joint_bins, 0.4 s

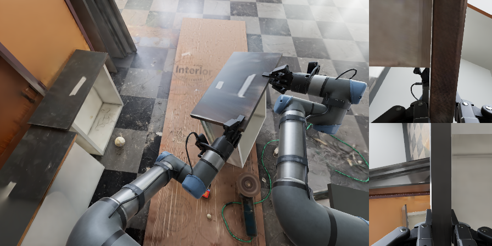R joints -104 -138 -49 -42 150 40, 863 -361 493, 52 76 -39, -17 -36 -92, 21. L joints -117 -125 -99 47 85 -115, 628 -248 492, 85 -53 6, 16 38 91, 27. Camera 256 -72 1091, 49 5 -87, 11 -99 0

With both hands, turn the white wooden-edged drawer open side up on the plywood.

127 128 128 124 129 125 1 125 127 128 129 134 128 77
